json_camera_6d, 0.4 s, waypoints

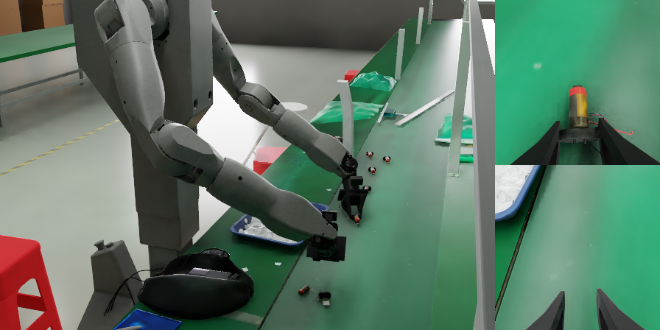R 230 253 1624, 17 35 92, 97 7 -21, 27. L 380 178 2001, 0 79 -61, -100 0 -1, 32. Base. Camera 876, 0 -94 -34
{"right": {"position": [0.230, 0.253, 1.624], "rotation": [0.139, -0.934, 0.328, 0.975, 0.071, -0.212], "gripper": 0.027}, "left": {"position": [0.380, 0.178, 2.001], "rotation": [0.008, -0.608, -0.794, -1.000, -0.001, -0.009], "gripper": 0.032}, "base": [0.000, 0.000, 0.000]}

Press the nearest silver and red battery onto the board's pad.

{"right": {"position": [0.230, 0.253, 1.624], "rotation": [0.138, -0.934, 0.329, 0.975, 0.070, -0.211], "gripper": 0.027}, "left": {"position": [0.380, 0.182, 2.000], "rotation": [0.006, -0.611, -0.792, -1.000, -0.004, -0.004], "gripper": 0.000}, "base": [0.000, 0.000, 0.000]}
